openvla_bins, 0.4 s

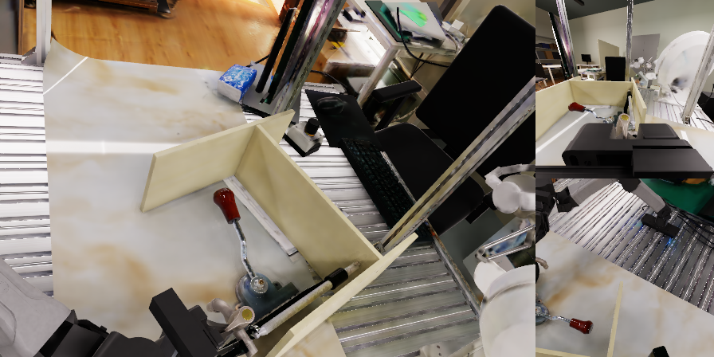R -63 222 645, 69 -28 66, 63 68 -37, 6. Camera 765, 34 -65 -68

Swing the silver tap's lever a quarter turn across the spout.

126 129 126 132 128 137 0
